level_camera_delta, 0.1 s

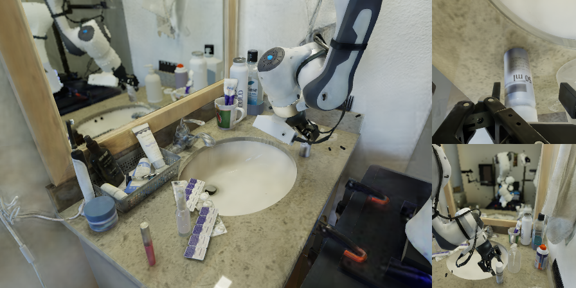R 274 443 764, 43 83 36, -62 -2 79, 69. Camera 511, -1 52 85, 100 1 0

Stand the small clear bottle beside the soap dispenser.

R467472471500500499501
